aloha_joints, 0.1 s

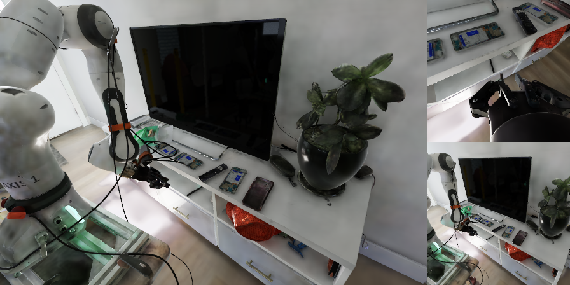R joints 17 50 -2 -141 -133 130 12, 366 -18 -12, 51 -46 -73, -64 -77 4, 39. Camera -95 -589 631, 72 44 -54, 48 -87 -8
[0.299, 0.868, -0.040, -2.460, -2.325, 2.270, 0.207, 0.44]

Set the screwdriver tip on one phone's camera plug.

[0.305, 1.050, -0.056, -2.364, -2.501, 2.155, 0.282, 0.45]
